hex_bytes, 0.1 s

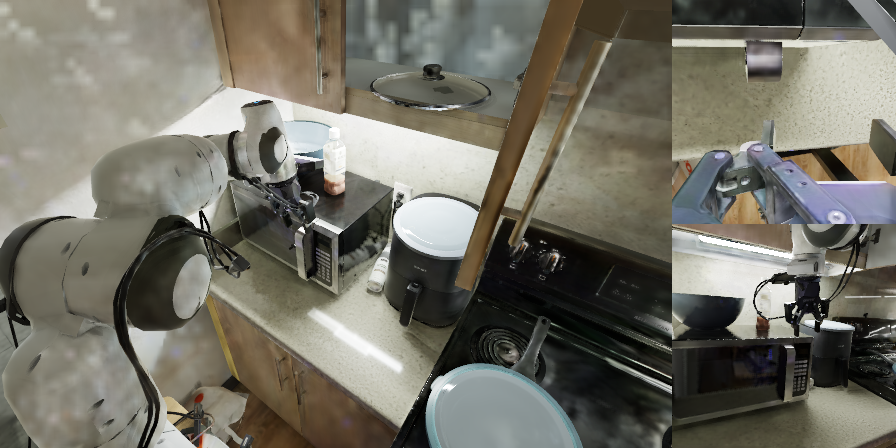R -103 570 732, 19 98 -1, 78 -16 -60, 70. Camera 883, 0 61 80, 100 0 0

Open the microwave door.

8177B886E84A7FF7F5345
